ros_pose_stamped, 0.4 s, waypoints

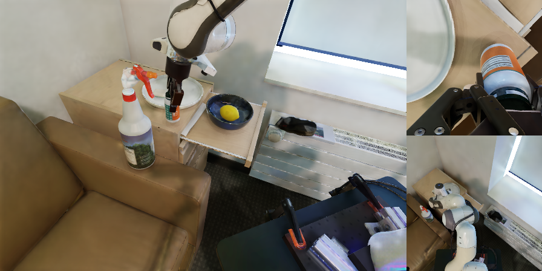R 615 307 75, 0 19 -98, -100 7 2, 51. Camera 62 417 484, 66 -28 -70, -33 -94 7
pose: {position: {x: 0.6152, y: 0.3074, z: 0.0753}, orientation: {x: -0.680, y: 0.727, z: 0.071, w: 0.063}}
gripper: {position: 0.0507}

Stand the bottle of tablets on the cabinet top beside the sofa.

pose: {position: {x: 0.6261, y: 0.3142, z: 0.0613}, orientation: {x: -0.684, y: 0.722, z: 0.073, w: 0.074}}
gripper: {position: 0.0107}
